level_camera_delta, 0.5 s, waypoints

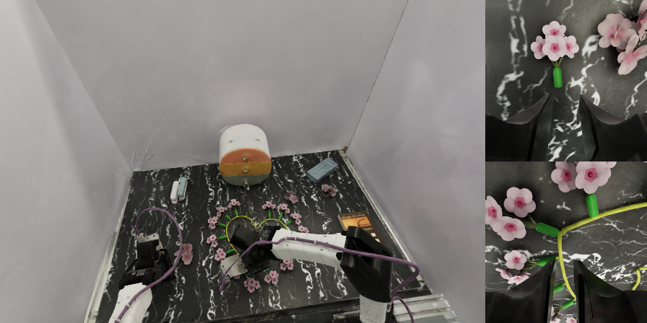R 27 844 314, -23 97 6, -46 -16 87, 22. L -288 845 278, -14 86 49, 92 -7 39, 29. Camera 892, -2 72 70, 100 3 0

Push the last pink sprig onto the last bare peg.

R505501498499500498499 L489488511507494506501
